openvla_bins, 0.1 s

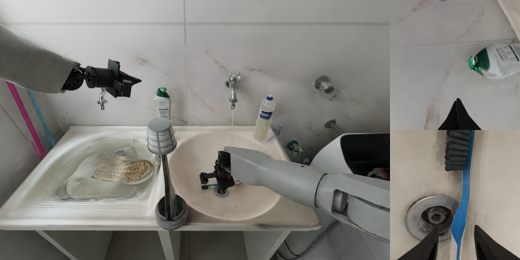R 124 252 887, -1 69 73, -18 -72 67, 37. L -197 -171 661, 67 -13 73, -26 88 40, 0. Base. Head 0 40. Camera 611, 0 -76 -65

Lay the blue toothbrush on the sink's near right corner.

128 128 128 128 128 128 98 128 128 128 128 128 128 0 128 128 128 128 128
